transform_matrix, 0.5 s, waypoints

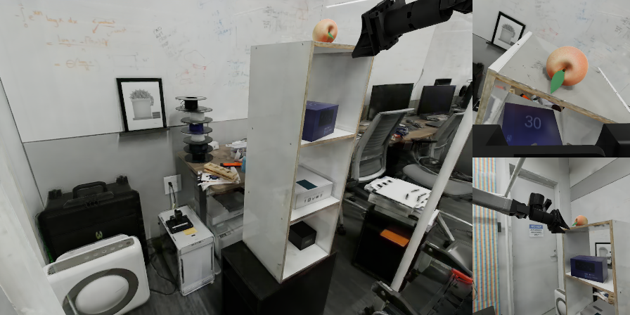R 513 -93 277, 98 -6 -20, 4 -89 46, 36. Camera 88 553 239, 79 -48 -38, -51 -86 3
matrix: 0.202 0.040 0.978 0.513 0.455 -0.889 -0.057 -0.093 0.867 0.457 -0.198 0.277; gripper: 0.036

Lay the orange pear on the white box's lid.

matrix: 0.134 -0.110 0.985 0.526 0.078 -0.990 -0.121 -0.075 0.988 0.094 -0.124 0.333; gripper: 0.037
